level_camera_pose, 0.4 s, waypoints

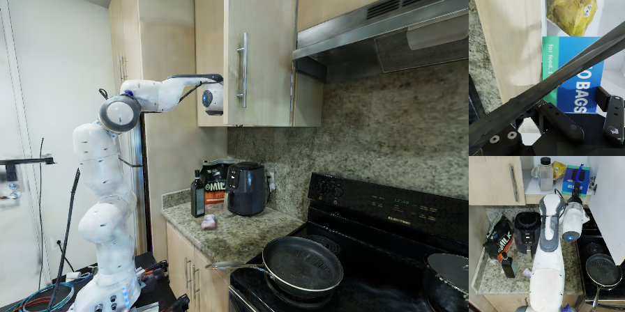R 182 -115 947, 85 0 52, 0 -100 0, 75. Camera 576, 0 15 99, 100 -1 0
R545471487585500552500400500075

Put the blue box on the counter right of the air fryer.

R537465481584501554501400501036
